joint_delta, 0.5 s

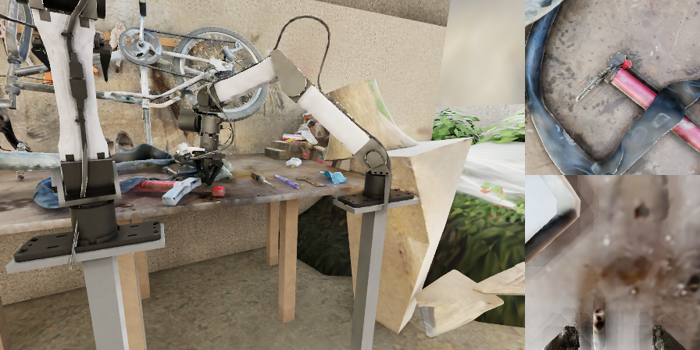R joints 49 138 118 -65 -6 -57, 302 72 19, -4 13 -99, 96 29 0, 35. L joints 13 76 98 -83 7 10, 274 355 303, 48 -1 -88, 2 -100 2, 94. Camera -476 202 207, 90 -37 -22, -38 -93 0

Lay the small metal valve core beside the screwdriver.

R504500484507498516499
